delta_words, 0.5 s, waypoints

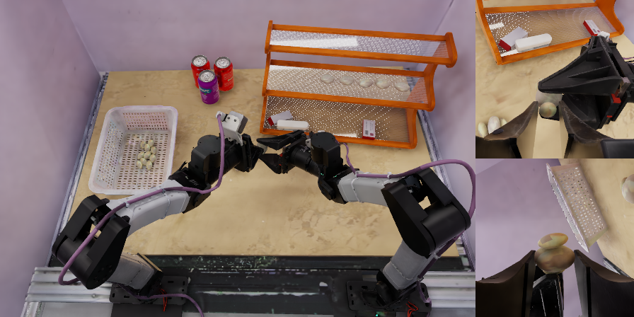R 35 808 509, -72 28 63, -3 90 -44, 42. L 16 789 497, 65 25 72, 76 -30 -58, 24. Camera 963, -4 86 51, 100 4 0

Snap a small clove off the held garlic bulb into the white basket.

R away 1 tipaway 0 close 42 L left 22 up 8 near 21 tipaway 0 close 24
